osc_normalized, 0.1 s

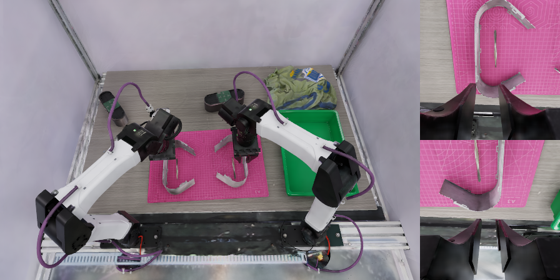R 228 -84 146, 15 1 -99, 5 -100 0, 23. L 236 178 171, 49 2 -87, 4 -100 0, 29. Camera -164 7 962, 49 2 -87, 0 -100 -3

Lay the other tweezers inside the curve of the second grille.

[-0.002, -0.002, -0.002, 0.000, 0.000, 0.000, 0.47, 0.000, 0.000, 0.000, 0.000, 0.000, 0.000, 0.33]
